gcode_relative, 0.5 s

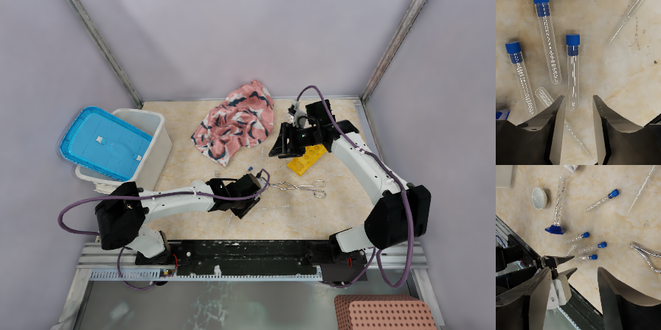R 300 -103 203, 28 70 -65, 25 -71 -66, 45. L 158 20 39, 25 -33 -91, -77 -64 2, 27. Camera -107 -23 859, 48 3 -87, 0 -100 -3

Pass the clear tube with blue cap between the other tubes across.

T1 G91 G1 X0.0 Y0.0 Z0.0 A0.0 B0.0 C0.0 S44.4
T2 G91 G1 X-3.1 Y4.9 Z-19.5 A3.4 B1.8 C-0.1 S27.5
